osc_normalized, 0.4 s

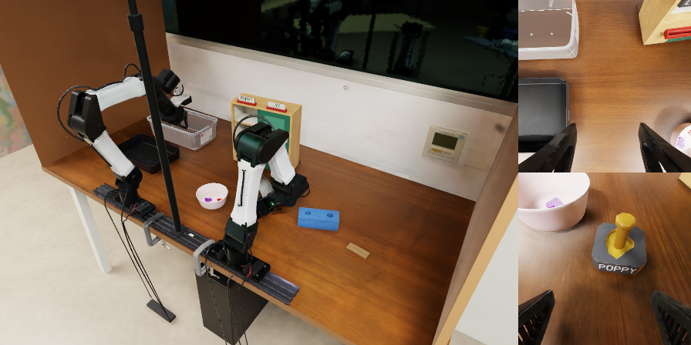R 262 -133 29, 12 81 -57, 99 -11 5, 91. L 290 248 232, 50 1 -87, 0 -100 -1, 56. Camera -598 -742 901, 67 47 -57, 57 -82 -1

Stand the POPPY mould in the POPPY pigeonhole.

[0.006, -0.001, -0.033, 0.211, 0.040, -0.081, -0.98, 0.000, 0.000, 0.000, 0.000, 0.000, 0.000, -0.22]
